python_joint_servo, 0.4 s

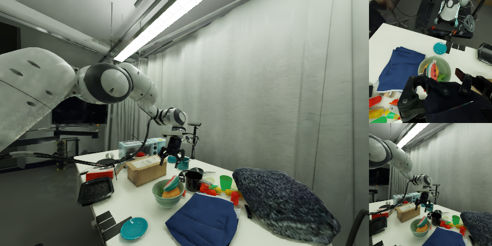R joints 7 36 5 -77 -9 80 -7, 558 74 190, -52 -22 -82, -36 93 -2, 88. Camera 178 -393 449, 73 68 -4, 69 -73 3
arm.servo_j([0.122, 0.632, 0.094, -1.351, -0.163, 1.393, -0.120])
arm.gripper.move(0.088)

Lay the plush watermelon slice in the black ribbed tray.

arm.servo_j([0.153, 0.903, 0.080, -0.973, -0.245, 1.194, -0.237])
